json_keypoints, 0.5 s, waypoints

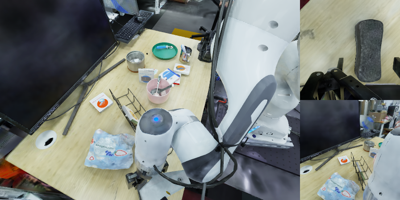R 361 436 70, -2 24 -97, 68 72 16, 80. Camera 320 497 684, 23 -53 -82, -92 -39 0
{"arm": {"points": [362.6, 407.7, 186.6, 326.8, 400.2, 61.8, 394.5, 472.0, 78.2]}}

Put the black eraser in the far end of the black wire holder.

{"arm": {"points": [367.0, 414.9, 178.8, 331.9, 407.4, 53.8, 399.5, 479.8, 70.9]}}
